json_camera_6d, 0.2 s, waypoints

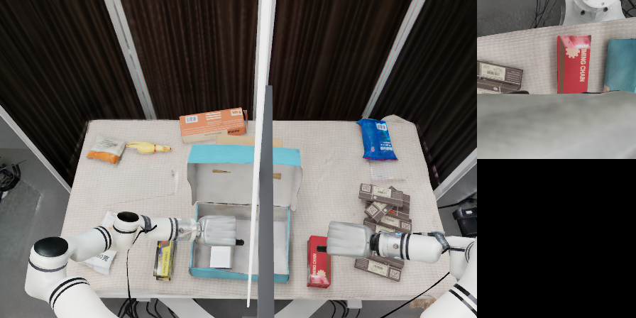R 260 234 1059, -1 56 83, -99 -10 6, 66, tips -21 81 131, -34 135 145, -31 76 88, -43 78 70, -59 76 60. L -48 235 1172, 4 49 87, 100 -1 -3, 87, tips 2 72 139, 15 145 149, 19 75 87, 34 77 76, 49 78 63. Camera 1200, -1 -49 -87
{"right": {"position": [0.260, 0.234, 1.059], "rotation": [-0.119, 0.822, -0.557, -0.993, -0.102, 0.062], "gripper": 0.066, "thumb": [-0.021, 0.081, 0.131], "index": [-0.034, 0.135, 0.145], "middle": [-0.031, 0.076, 0.088], "ring": [-0.043, 0.078, 0.070], "little": [-0.059, 0.076, 0.060]}, "left": {"position": [-0.048, 0.235, 1.172], "rotation": [0.007, -0.872, 0.489, 0.999, -0.012, -0.034], "gripper": 0.087, "thumb": [0.002, 0.072, 0.139], "index": [0.015, 0.145, 0.149], "middle": [0.019, 0.075, 0.087], "ring": [0.034, 0.077, 0.076], "little": [0.049, 0.078, 0.063]}}

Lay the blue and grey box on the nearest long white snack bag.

{"right": {"position": [0.260, 0.234, 1.059], "rotation": [-0.119, 0.822, -0.557, -0.993, -0.102, 0.062], "gripper": 0.072, "thumb": [-0.021, 0.081, 0.130], "index": [-0.034, 0.134, 0.145], "middle": [-0.031, 0.076, 0.088], "ring": [-0.043, 0.078, 0.070], "little": [-0.059, 0.076, 0.060]}, "left": {"position": [-0.047, 0.240, 1.178], "rotation": [0.023, -0.868, 0.497, 0.999, 0.007, -0.036], "gripper": 0.090, "thumb": [0.002, 0.072, 0.139], "index": [0.015, 0.144, 0.149], "middle": [0.019, 0.075, 0.087], "ring": [0.034, 0.077, 0.076], "little": [0.049, 0.078, 0.063]}}
